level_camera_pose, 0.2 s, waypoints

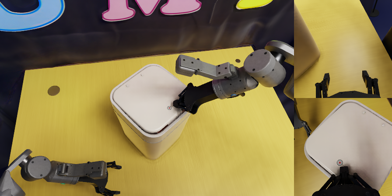R 86 565 314, -67 74 8, 11 0 99, 0. L -98 761 137, 79 61 0, 0 0 -100, 72. Camera 891, 0 86 51, 100 0 0
R521641328433574508511500599000 L475690284579561500500500400072

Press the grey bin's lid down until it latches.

R521643328433574508511500599000
